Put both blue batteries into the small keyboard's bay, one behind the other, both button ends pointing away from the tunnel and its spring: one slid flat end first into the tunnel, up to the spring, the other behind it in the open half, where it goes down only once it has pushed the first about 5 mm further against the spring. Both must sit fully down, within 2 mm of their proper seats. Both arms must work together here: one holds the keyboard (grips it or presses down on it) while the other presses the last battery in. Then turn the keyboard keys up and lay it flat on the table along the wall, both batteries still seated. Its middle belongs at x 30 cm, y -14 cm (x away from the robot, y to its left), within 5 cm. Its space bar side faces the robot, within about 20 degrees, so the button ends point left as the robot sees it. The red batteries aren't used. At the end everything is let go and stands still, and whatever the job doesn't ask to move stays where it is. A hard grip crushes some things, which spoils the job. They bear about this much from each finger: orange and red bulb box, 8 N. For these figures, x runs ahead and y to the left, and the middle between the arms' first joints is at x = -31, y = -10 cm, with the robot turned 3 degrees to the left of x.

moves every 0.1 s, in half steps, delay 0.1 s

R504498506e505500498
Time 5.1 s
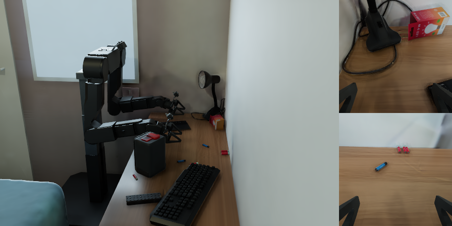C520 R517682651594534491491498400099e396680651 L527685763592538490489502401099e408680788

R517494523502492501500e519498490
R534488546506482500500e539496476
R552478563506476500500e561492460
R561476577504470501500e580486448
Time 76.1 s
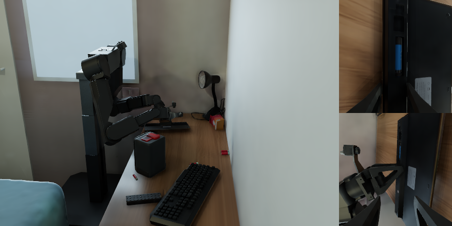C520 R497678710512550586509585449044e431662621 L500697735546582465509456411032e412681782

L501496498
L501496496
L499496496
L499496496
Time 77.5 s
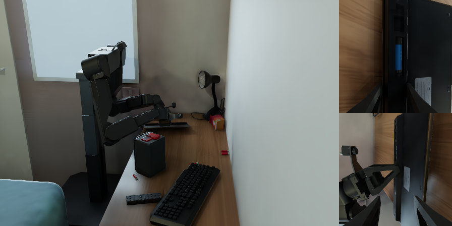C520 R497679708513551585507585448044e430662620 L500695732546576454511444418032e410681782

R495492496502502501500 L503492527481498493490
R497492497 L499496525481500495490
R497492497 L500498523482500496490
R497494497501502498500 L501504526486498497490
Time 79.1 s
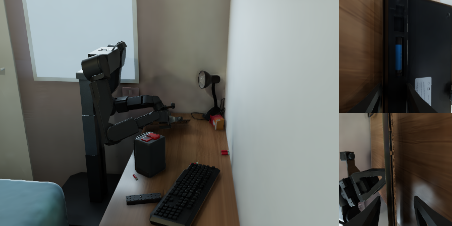C520 R498686716515551585503586448044e430666626 L500694736550558436508423437032e402680785

R504494512
R504494512
R504494512
R504494512
R503494510
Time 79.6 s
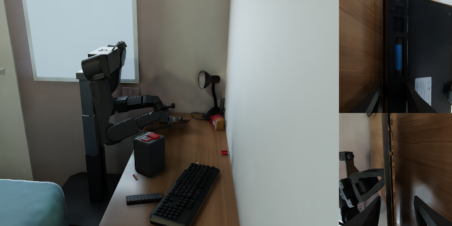C520 R498686717515551585503586448044e431666627 L500694736550558436508423437032e402680785

R505494504
hold
hold
hold
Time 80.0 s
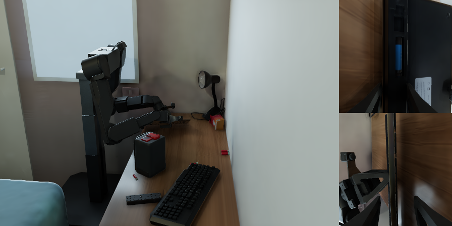C520 R498685718515550585504586448044e432666627 L500694736550558436508423437032e402680785

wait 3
R499498502500502500460
R499494502500502500460
R497494503500500500471
R497498501500500500491
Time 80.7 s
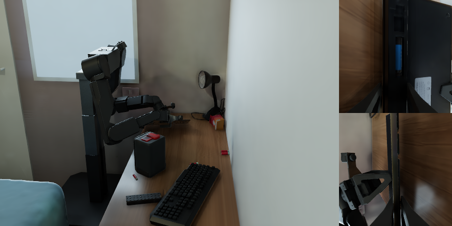C520 R498685718516551585504585448008e432666628 L500694736550558436508423437032e402680785

R498500499500500500493
R498500499500500500493
R498500499500500500493 L492492510500500500518
L484482520500500500518
L477464530496498499516
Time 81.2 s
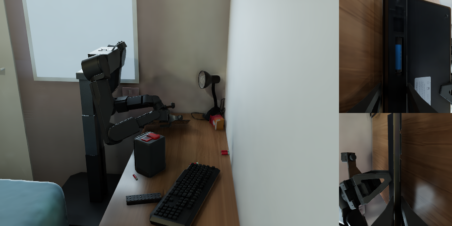C520 R498685718516551585504585448007e432666628 L500692736550557435508423437039e401679785

L468462531493496502500
R503480497493494491493 L470466525491494501500
R506462496486488484493 L477464515490494498500
R511430498482480474494 L487484508495496502500
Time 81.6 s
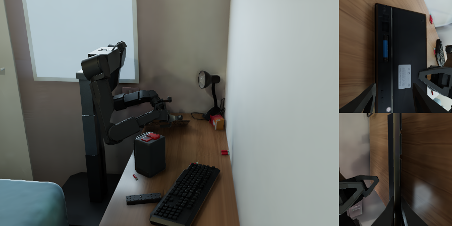C520 R498685718515554583507583445007e434665627 L495683741553552433507419442048e397678787

R518416492476478466494 L491500501
R522412487473478463493 L494510498
R521416488473476463493 L494512498
R521428488473476463494 L494512498
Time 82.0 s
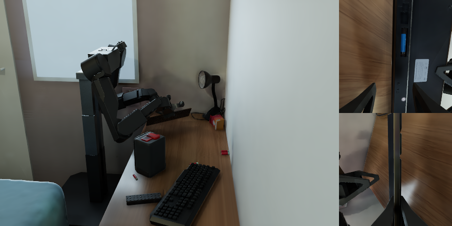C520 R501672716515565574532568434007e445656623 L494681742554551433507418443048e395678787

R525436484473478463494 L494512498
R526450480473478463493 L496512499
R530456477471480462493 L498508499
R533466474472482465494 L499506497
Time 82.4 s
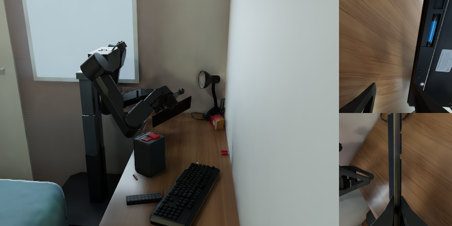C520 R506661713522574563558542430007e456645619 L494681742553552433508418443048e395678787

R535470474473482463493 L501504498
R541480468471484462493 L501504498
R543484464472484465493e521440476
R548492462472488465494
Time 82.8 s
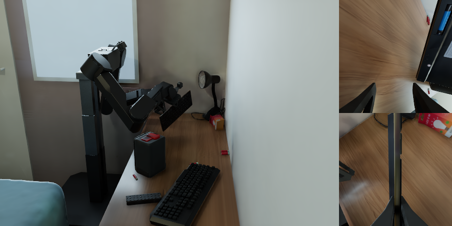C520 R512657709534578552576510436007e462634615 L494681742553552433508418443048e395678787

R554496458469490461493
R551504459470488464493
R551506459472488465493
R555516454470492464493
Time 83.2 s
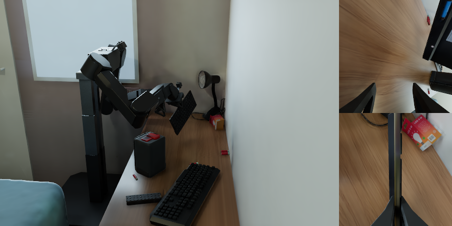C520 R521658703550576541581475447007e464627612 L494682742553552433509418444048e395678787

R558522451470494464493
R557534453470492466493
R559540449470494466493
R562548446470496466493
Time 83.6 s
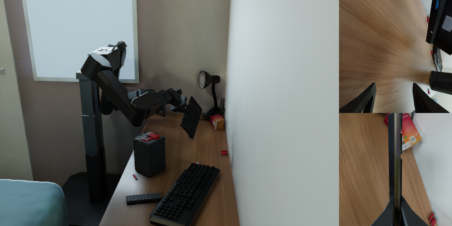C520 R531664696567567531573443463007e465624611 L494682742553552433509418444048e395678787

R563552442468496465493
R560562441469498468493
R558568444470498470494
R547570453473500473493
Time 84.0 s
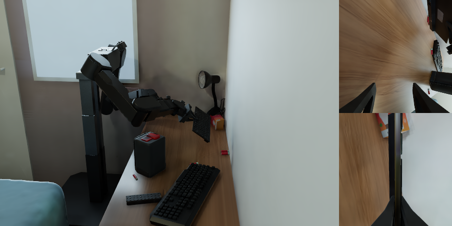C520 R543672687583551523555418482007e465625612 L494682742553552433509418443048e395678787

R537568462478500477494
R521556482487500483493
R513544488491502484493
R506530494496502488493
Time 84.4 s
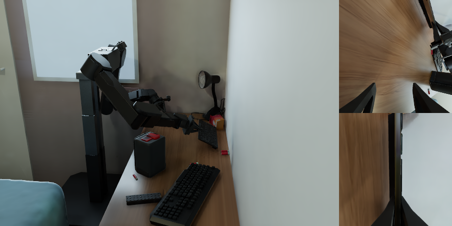C520 R549684680590540517541409495007e465630615 L494682742553552433509418443048e395678787

R501526498499502491493
R499514502501500492493
R499514502
R502508501
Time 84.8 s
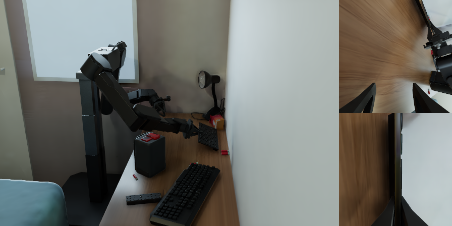C520 R549688680593534517535406496007e465633617 L494682742553552433509418443048e395678787

R502506501
R499506502
R499506502
R499506502
R499506502
R499506502
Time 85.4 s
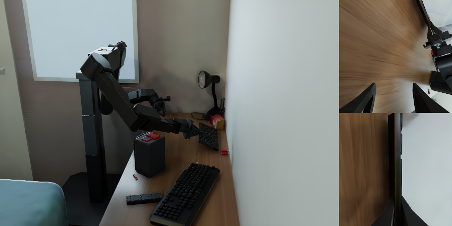C520 R550688680593533517534406496007e465633618 L494682742553552433509418443048e395678787

R497504501
R498504499
R497504501
R497504501
R498504499
R498504499
R497506501500500506540
R496508501500500511540
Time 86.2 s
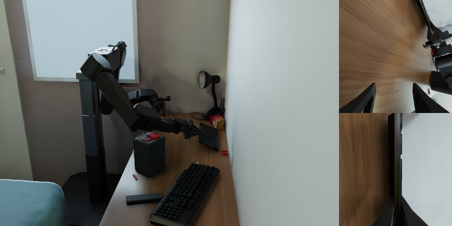C520 R550688680593534517535406496011e465634618 L494682742553552433509418443048e395678787

R500502500502502513540
R504494499503500516530
R508486503503500514517
R506488500501500515507
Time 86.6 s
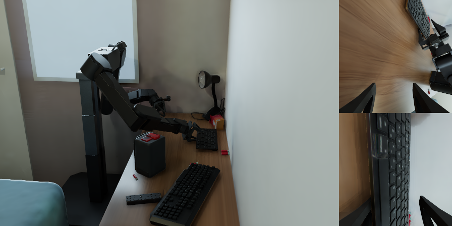C520 R548692680588544516545411495061e465633618 L494682742553552433509418443048e395678787

R503492499502498518500
R502494501503498516500
R498494499501498515500
R496496499501498515500
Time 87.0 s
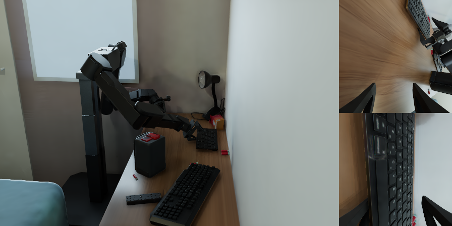C520 R549692680582554517556417493064e467630618 L494682742553552433509418443048e395678787

R488496498499498508500
R481494500499500504500
R473494503
R472494501
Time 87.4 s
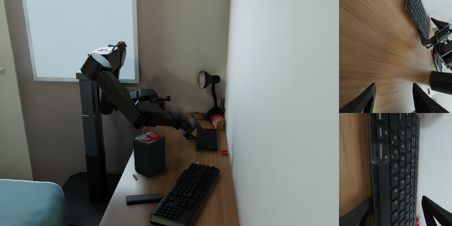C520 R547692682579558518560420493064e467629617 L494682742553552433509418443048e395678787

R464486493
R458476493
R448458498
R442442502
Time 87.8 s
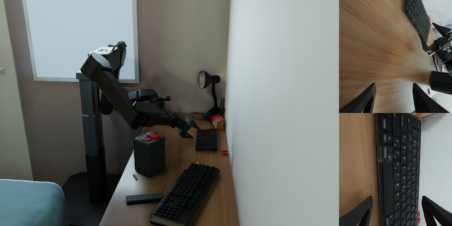C520 R540690682579558517560420493064e464629614 L494682742553552433509418443048e395678787

R451440506
R466442505
R485460499
R502472494
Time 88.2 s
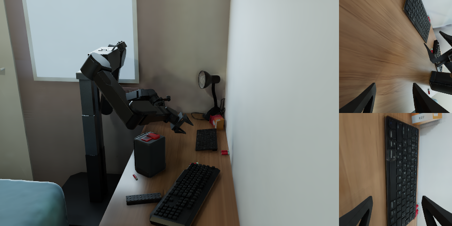C520 R530683684578560518562422493064e461626609 L494682742553552433509418443048e395678787

R508480490
R509482488
R509482488
R509482488
R507486492
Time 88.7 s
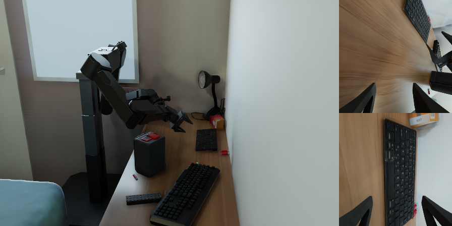C520 R530681684578559519561421493064e461626609 L494682742553552433509418443048e395678787

R501494496
hold
hold
hold
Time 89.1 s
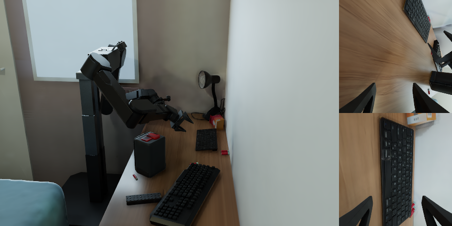C520 R530680683579559518561421493064e461625608 L494682742553552433509418443048e395678787

hold
hold
hold
hold
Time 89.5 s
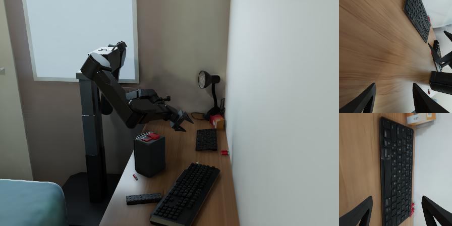C520 R530680683579559518561421493064e461624608 L494682742553552433509418443048e395678787

hold
hold
hold
hold
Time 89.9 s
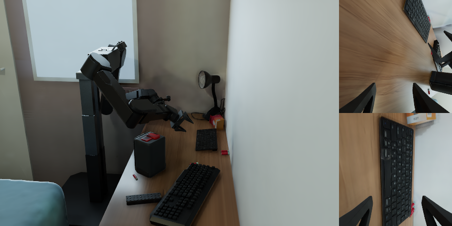C520 R531680683579559518561421493064e461624608 L494682742553552433509418443048e395678787

hold
hold
hold
hold
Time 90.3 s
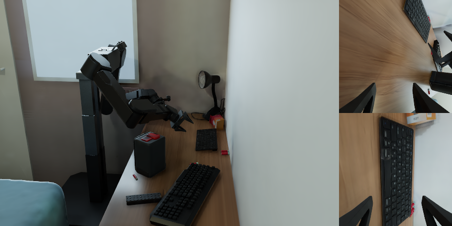C520 R530680683579559518561421493064e461624608 L494682742553552433509418443048e395678787

done
